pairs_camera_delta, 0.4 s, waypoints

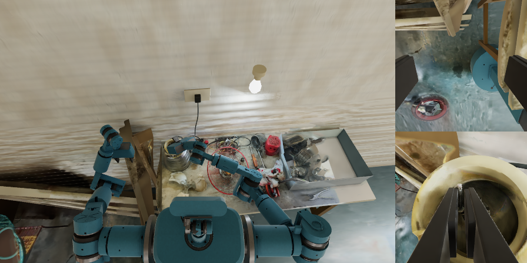R -151 84 1415, -57 5 82, 75 -38 54, 5. L -407 160 1338, 3 56 83, 100 -1 -3, 72. Camera 1405, -1 -56 -83

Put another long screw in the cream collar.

R: position x=+0 y=+0 z=+0 rotation rx=+0.1 ry=-0.3 rz=-0.4 grip=+13 | L: position x=-1 y=-2 z=+0 rotation rx=+0.0 ry=+0.0 rz=+0.0
